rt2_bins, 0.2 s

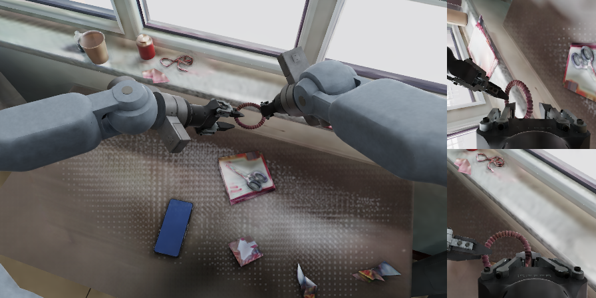R 617 53 248, 37 38 -85, 71 -71 0, 9. L 564 109 251, 54 -55 -64, -44 46 -77, 39. Camera 123 1 916, 46 15 -87, 31 -95 0

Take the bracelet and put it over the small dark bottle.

0 128 128 128 128 128 128 255 129 128 127 128 129 129 255
